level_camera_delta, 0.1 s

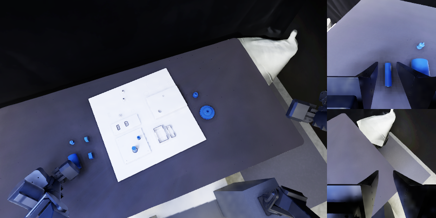R 487 611 240, 19 82 54, 94 0 -34, 28. L -404 751 58, -44 70 56, 76 -3 65, 34. Camera 799, 0 92 39, 100 0 0

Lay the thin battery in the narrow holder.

R500500500500500500501 L500508503487500489501
